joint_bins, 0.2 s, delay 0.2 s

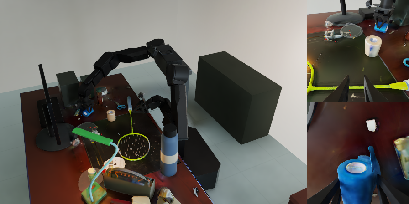R joints -77 11 100 -50 -89 1 72, 689 -69 32, 0 1 -100, 66 -75 -1, 51. L joints 13 -39 -84 137 -16 73 -56, 387 130 109, 91 -19 -38, -21 -98 -1, 22. Torso joints 100. Base. Camera 749 1665 1252, -25 -79 -56, -95 31 0

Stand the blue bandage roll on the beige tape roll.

125 129 127 127 127 128 131 23 128 128 128 128 128 128 128 60 128 128 128 128
